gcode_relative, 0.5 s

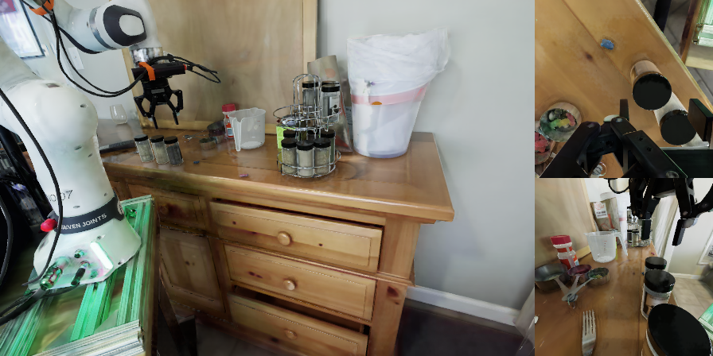R 184 309 138, -1 0 -100, -99 -17 1, 58. Camera 227 -597 354, 26 85 -46, 94 -33 -9

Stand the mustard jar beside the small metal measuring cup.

G91 G1 X91.5 Y11.9 Z50.8 A2.6 B1.9 C-3.9 S57.7
